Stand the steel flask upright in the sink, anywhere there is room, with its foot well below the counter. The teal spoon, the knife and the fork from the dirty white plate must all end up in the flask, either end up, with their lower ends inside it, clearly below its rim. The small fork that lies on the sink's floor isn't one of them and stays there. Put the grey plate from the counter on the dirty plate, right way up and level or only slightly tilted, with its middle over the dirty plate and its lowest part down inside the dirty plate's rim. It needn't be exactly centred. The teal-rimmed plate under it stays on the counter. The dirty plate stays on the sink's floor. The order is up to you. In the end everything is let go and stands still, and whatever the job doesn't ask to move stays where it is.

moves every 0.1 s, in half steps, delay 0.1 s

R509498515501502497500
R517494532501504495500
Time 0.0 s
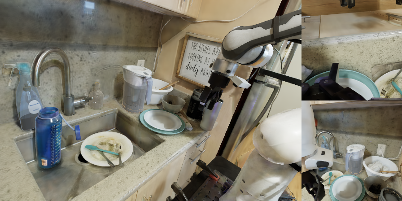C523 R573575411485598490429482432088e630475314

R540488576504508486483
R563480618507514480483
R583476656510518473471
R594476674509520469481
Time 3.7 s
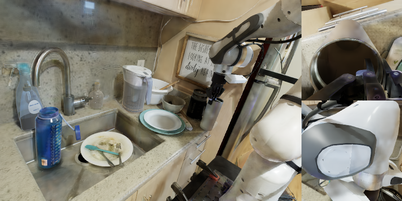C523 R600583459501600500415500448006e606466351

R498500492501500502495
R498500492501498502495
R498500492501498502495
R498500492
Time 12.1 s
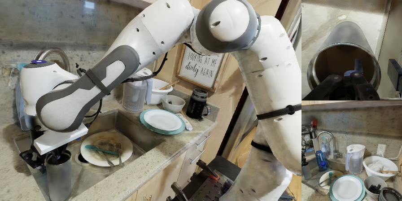C523 R436623355500600500445500417037e539496357

R498462501
R508422505
R520388507499502498500
R574390523496514498500
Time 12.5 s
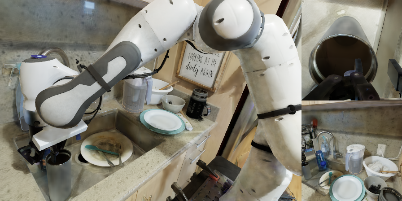C523 R434615356498600501444500417037e542492356

R626404540495524499500
R671434557493532500500
R692454565492538502500
R676484570492540502500
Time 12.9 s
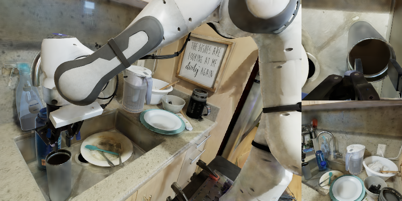C523 R447604363498600500435498424037e553482355

R652506573493540504500
R601542577492538502500
R556572583489538502500
R512606588487538498500
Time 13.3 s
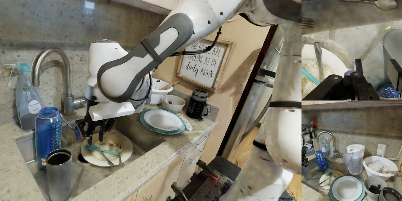C523 R469606375497600498421496438037e566474355

R480632596485538498500
R480644596483536494500
R486646594482536492500
R519634591481536491500
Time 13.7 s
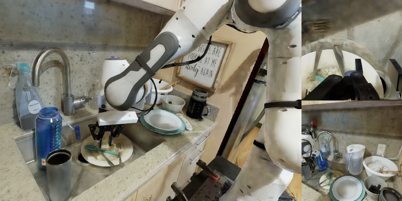C523 R475624391499600493410496456037e559481364

R547618588481536491500
R565596578482532490500
R574578570483528491500
R553556550485520495500
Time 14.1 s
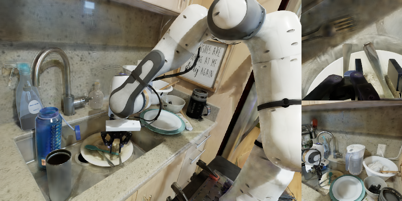C523 R485638402504599486404499472037e555488374

R534540533489512497500
R509524515490504499500
R493514504494500501500
R485508498494498501500
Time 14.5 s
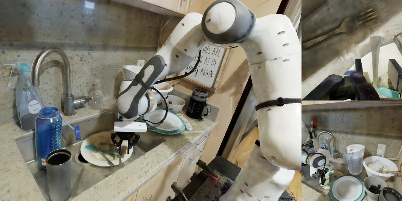C523 R493644408505598482402501481037e555491379

R485508498494498501500
R485508498494498501500
R485508498494498501500
R485508498494496501500
R487506498
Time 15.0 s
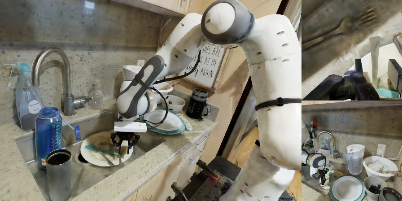C523 R493644408504598481402500480037e555492379

R490504499
R495502499
hold
hold
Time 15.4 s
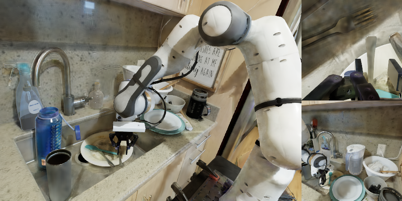C523 R491645408504598479402500479037e554493380

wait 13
R503502494
R505508488
R505520474502496499500
R504534460503494501500
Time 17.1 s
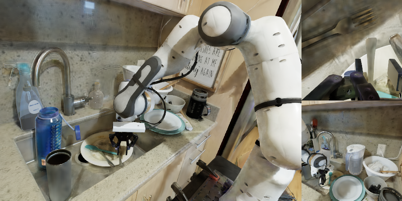C523 R492646407505598479402500479037e553493380

R503544459503492501500
R499552463504494502500
R497556476504496502500
R496558489
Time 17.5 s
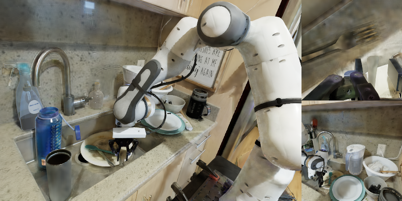C523 R493650400506597478403501476037e552494379

R495554496
R493550500
R491540501
R488534503
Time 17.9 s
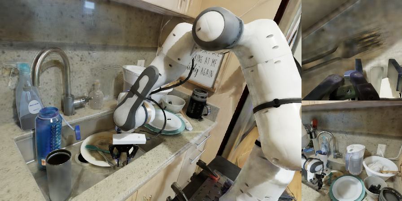C523 R494655399507597478403501476037e550497380

R487526505
R485520506
R486518508
R486516508
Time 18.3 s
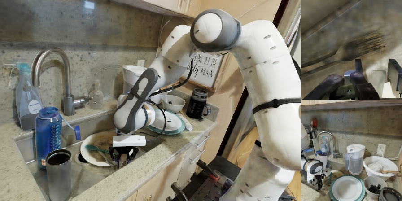C523 R494656399506597478403501476037e549498381

R488516507
R491514505
R496508505
R499504505
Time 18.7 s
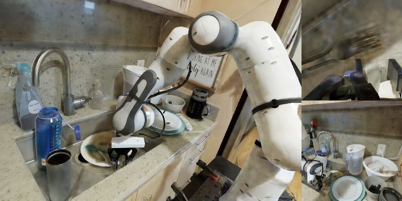C523 R492658399505598479403500476037e548499381

R501500506
R503498505
R504496502
R504498500
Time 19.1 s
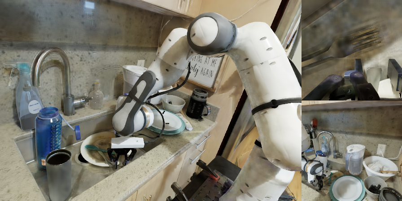C523 R492659400505598480403500475037e548500381

R503496498
R503496498
R503496498
R503496498
R503496498
R503496498
R503496498
R503496498
R503496498
R503496498
R503496498
R503496498
R503498498
R502498499500500500464
R502498499500500500464
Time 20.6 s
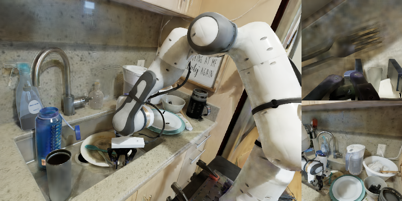C523 R492659399505598480403500475034e548500381

R502498499500500500467
R500500500500500500476
R500500500500500500483
R498500501500500500483
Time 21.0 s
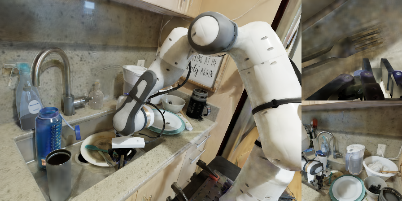C523 R493658399505598480403500475018e548499381

R498500501500500500483
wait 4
R501486502
R503470505
R502432503496502500490
R502398499491504501490
R482364481477514504490
R459340459463522508490
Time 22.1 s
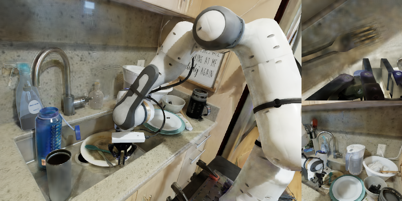C523 R492648400506597478403500477018e553494379

R438330442447528513490
R422330435439530515490
R407334437431532517490
R398342437426536520490
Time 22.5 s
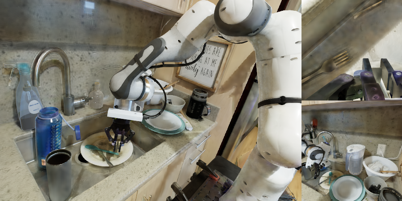C523 R483623391497588453400494495018e561485377

R390346440422538521490
R385348443420540522490
R380348443418542523490
R375350442417542521490
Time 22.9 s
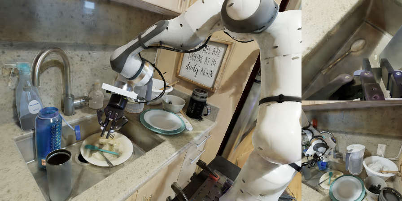C523 R470599380479564427402488518018e565484378

R371354439417542521490
R368358438414542520490
R368364438417540521490
R370370442417538521490
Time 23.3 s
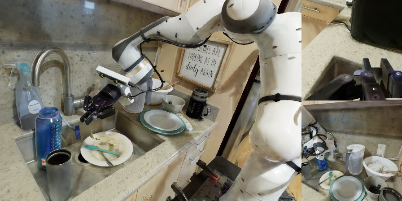C523 R454578368459529414409492541018e566485381

R389412450434532518490
R406450456450524513490
R433486472468518509490
R448506487482514506490
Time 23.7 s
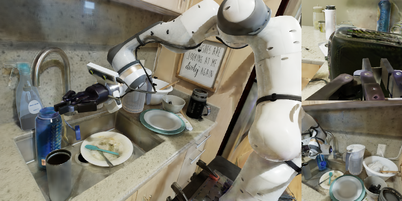C523 R441567357449503414414500551018e564488383

R460510503491512505490
R464508514497512506490
R467502519499512505490
R468500521500512507490
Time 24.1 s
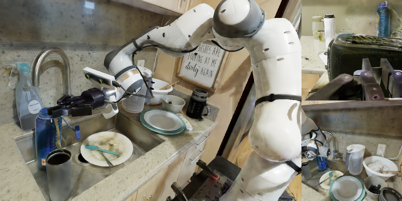C523 R440568355449500414414502551018e562490385

R468500521500510507490
R468500521500510507490
R473500518499508505490
R480502514498506504490
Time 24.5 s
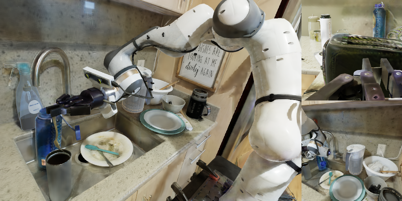C523 R438568357446500416416500554018e562491385

R489502509
R496500505
hold
R503496501
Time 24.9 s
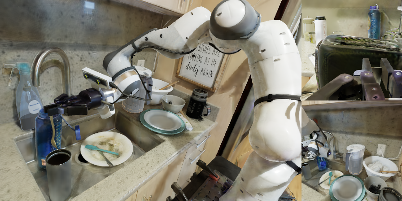C523 R436569358445498417417500555018e561493386

R504496500
R504498500
R504500500
R506500499
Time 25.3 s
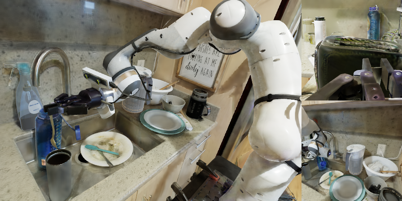C523 R436569358444498417417500556018e561493387

R505500497
R505500497
R505500497
R505508497
R504516495503500501490
R501538495504500502490
R500562493506500506490
R499588494506500506490
R500610496503498505490
R500626500
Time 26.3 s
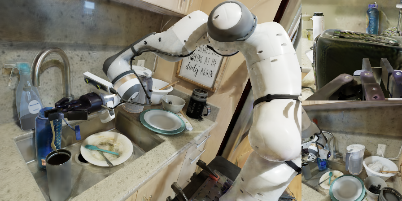C523 R436576357443498418418497557018e559497389

R500634507
R495636512
R494634513
R493624509501496497490
